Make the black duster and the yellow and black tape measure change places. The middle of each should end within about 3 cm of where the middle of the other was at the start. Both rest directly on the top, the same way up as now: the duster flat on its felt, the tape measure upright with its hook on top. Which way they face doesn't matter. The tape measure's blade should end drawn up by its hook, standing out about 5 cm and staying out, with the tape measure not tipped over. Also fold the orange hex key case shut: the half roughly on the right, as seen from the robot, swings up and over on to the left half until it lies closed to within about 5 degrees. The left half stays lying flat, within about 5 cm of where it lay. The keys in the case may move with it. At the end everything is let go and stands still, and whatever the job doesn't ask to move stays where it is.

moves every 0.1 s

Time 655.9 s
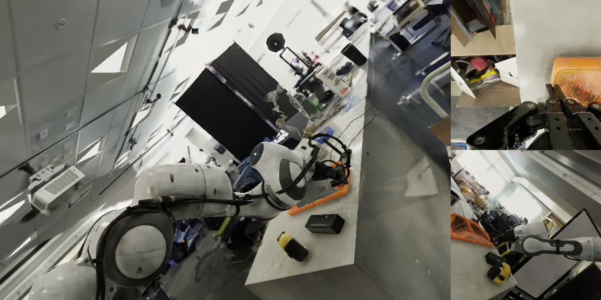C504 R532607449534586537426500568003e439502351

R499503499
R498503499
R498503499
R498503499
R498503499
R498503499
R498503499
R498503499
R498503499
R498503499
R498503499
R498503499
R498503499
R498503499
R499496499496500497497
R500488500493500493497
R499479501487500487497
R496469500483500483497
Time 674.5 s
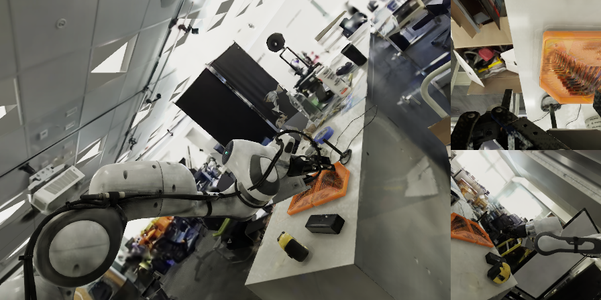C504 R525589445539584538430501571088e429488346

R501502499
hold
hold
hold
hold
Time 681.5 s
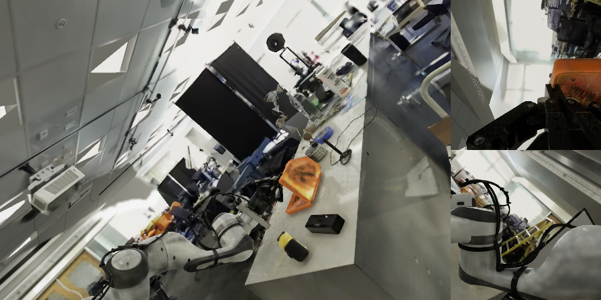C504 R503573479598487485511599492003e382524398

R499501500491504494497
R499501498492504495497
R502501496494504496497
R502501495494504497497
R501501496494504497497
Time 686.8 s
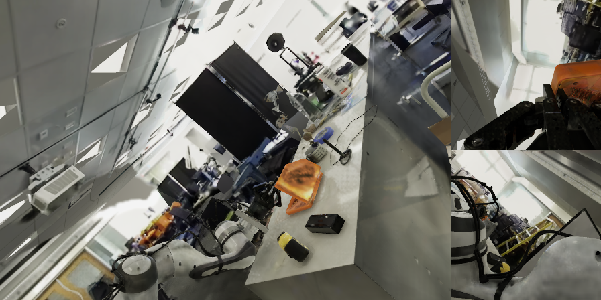C504 R497574482597479485518597481008e381531400

R500498504
R500498504
R500498504
R500498504
R501498504
R501498503
R502498503
R502498502
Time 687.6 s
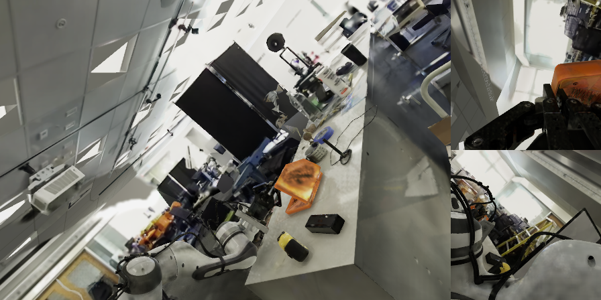C504 R497574483596477484520596481008e382534400

R502499501
hold
hold
hold
hold
R499500500500500501507
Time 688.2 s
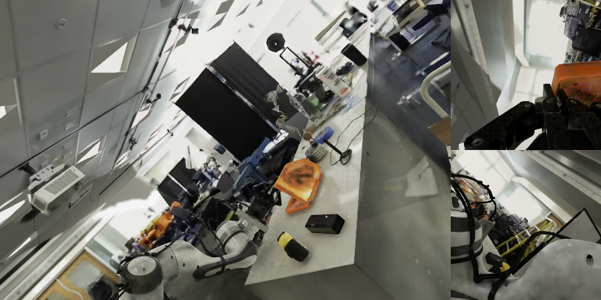C504 R498574483596477484519596481008e383534400

R499500500500500501507
R499500500500500501507
hold
R500502498
R501503497
R501503497
R501503497
R501503497
R500502498
R500502498
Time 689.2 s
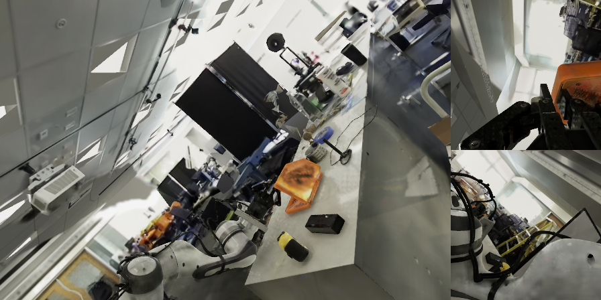C504 R497573484596478484519596481015e383534400

R499501501503501503521
R497499505506501507521
R495496509512501512530
R494494513516501516521
R497492514519501519521
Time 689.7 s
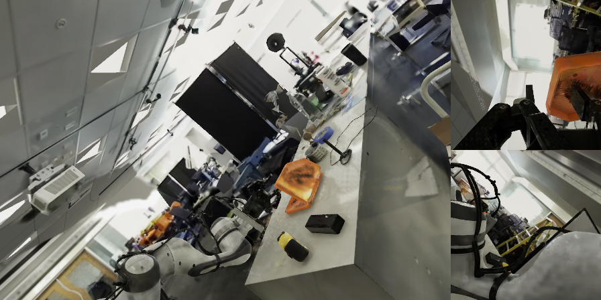C504 R496573484597489479509599491047e383531399

R500491513521501520512
R505492510521500520514
R509494506521500520506
R510498502522500520500
R510500499522501519500
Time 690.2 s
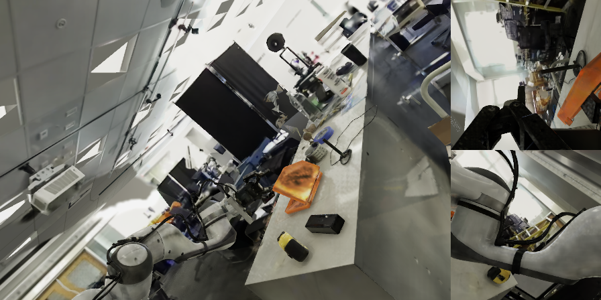C504 R498571486596519478484598515062e388520396

R508502498523501518500
R506505497523501518500
R504508496523500518495
R503511495522500519495
R501514494522500519490
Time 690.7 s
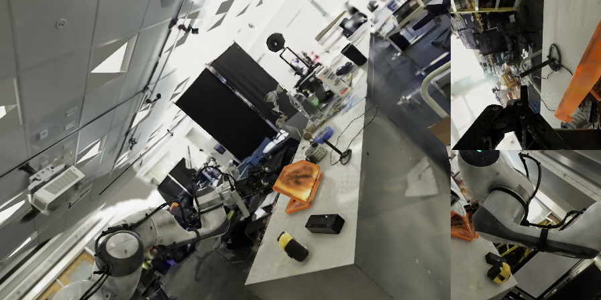C504 R501574485588545485463584539057e394510391

R499516494522500519494
R496516496520500517491
R493515498517501515500
R487515504512501510500
R483515510507501506500
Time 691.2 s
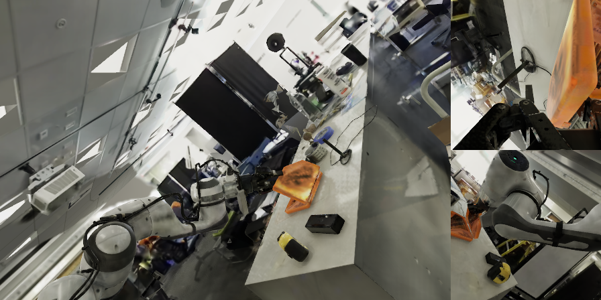C504 R500578485578562496450567555047e398503386

R480519515503500502504
R480522518501500500500
R484525517500501498505
R488527518499501496500
R492526517498502495500
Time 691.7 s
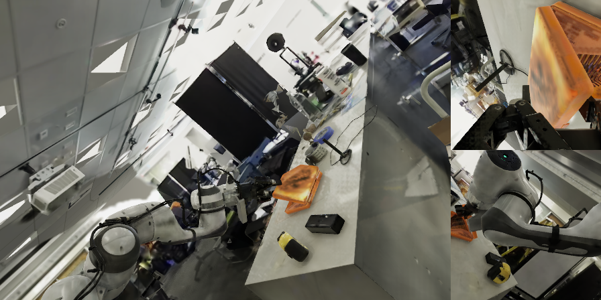C504 R492586490576565498447565554053e397505388

R495525517497502494500
R498522514497503494500
R500520512497503493500
R502516510498503494500
R503513509499502495500
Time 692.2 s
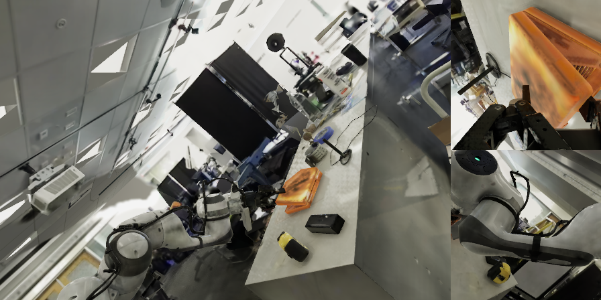C504 R489596494578563496448567552053e396513392

R502507510500502495500
R500502511500502495500
R497498515500503495500
R494497517500503496500
R492497519500502496500
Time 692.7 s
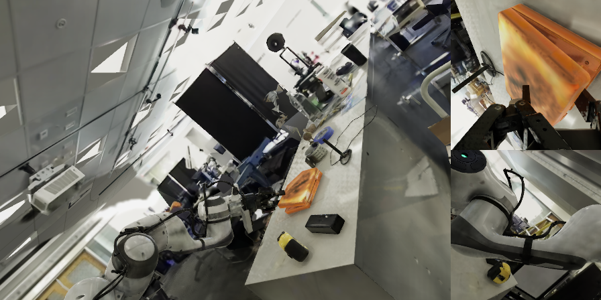C504 R487597497578562496449568553053e395517394

R492497518500502496500
R493498516500502497500
R496499512499502497500
R495496512499502497500
R494494513499501497500
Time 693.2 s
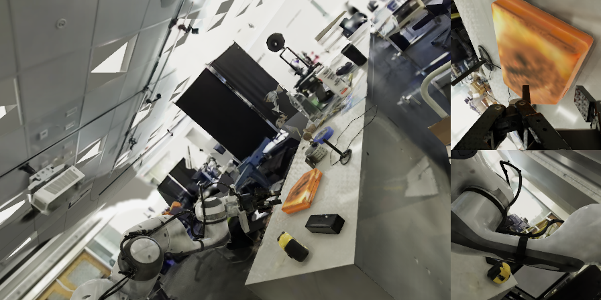C504 R484595501579561496450568554053e395521395

R495495511
R497497508
R499500505
R500502503
R500502503
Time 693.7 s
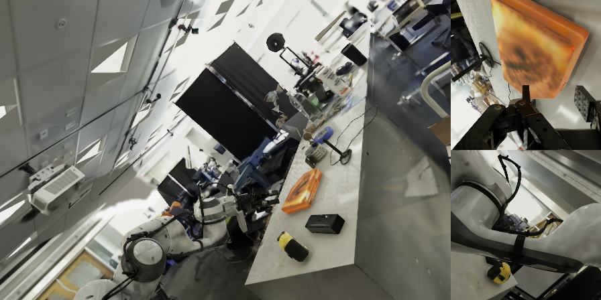C504 R483595503580560495451569553053e394523396

R500500504
R500498503
R501496502
R501497500
R501498499
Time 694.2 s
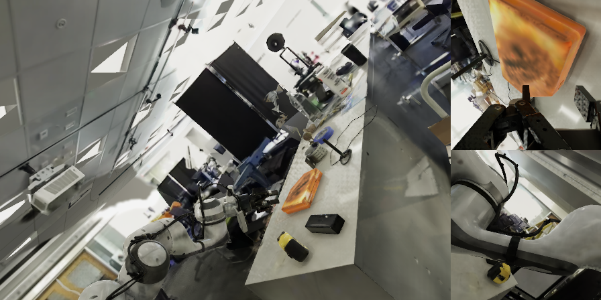C504 R482595504580559495452570553053e394525397

R501499498
hold
hold
hold
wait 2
R500485495499498502534
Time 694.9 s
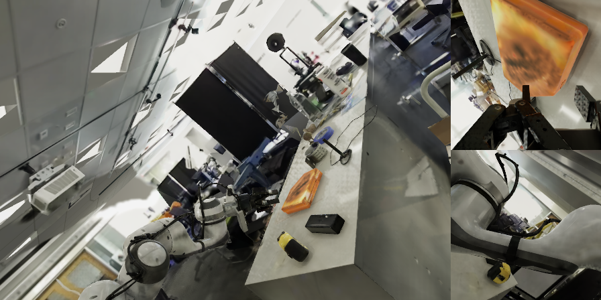C504 R483594504581559495452570553055e395524396

R501470490498496504534
R503467477496491509531
R504469464494486514521
R505481453493482518512
R503493445492480520500
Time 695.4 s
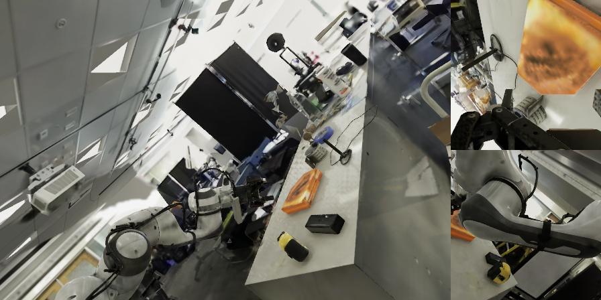C504 R488585497576565499441569542088e396510390

R495500456495484516500
R490503456495484516500
R487503456495482517500
R486502467496485514500
R490499463497484515500
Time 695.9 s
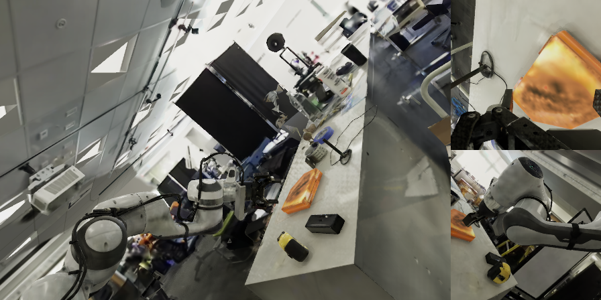C504 R490586482563578504424560524088e402494379

R492497460496483515500
R491498470498486512500
R494496466497484513500
R494496463496482514500
R492496472498485512500
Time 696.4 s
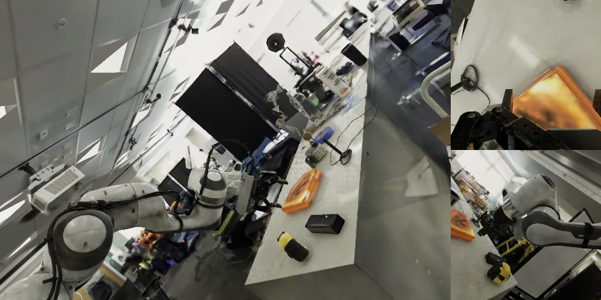C504 R491587468548588506412548506088e406486369

R496494468498484512500
R496494465497483513500
R494495474498486510500
R497495468497485511500
R497496464496483512500
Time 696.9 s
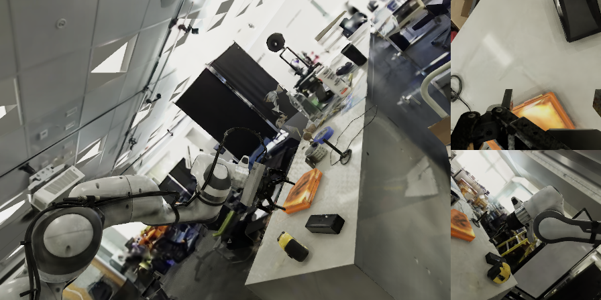C504 R493587457533594508407534488088e410482360

R495496471497487510500
R497499466496486510500
R497502463495484512500
R495501472496487510500
R498502472496487509500
